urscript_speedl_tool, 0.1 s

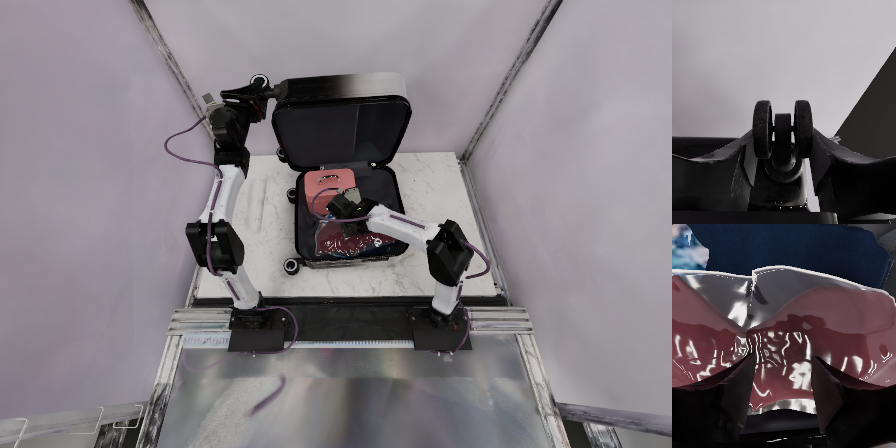R 53 843 463, 6 84 54, 97 -17 16, 54. L -236 469 730, 15 -26 95, 2 -96 -26, 47. Camera 963, -3 87 50, 100 3 0

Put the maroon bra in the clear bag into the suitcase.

speedl(in_tool([0.006, 0.002, 0.000, 0.01, -0.02, 0.03]), a=5) # right
rq_move(89) # right
speedl(in_tool([0.000, 0.000, 0.000, 0.00, 0.00, 0.00]), a=5) # left
rq_move(144) # left
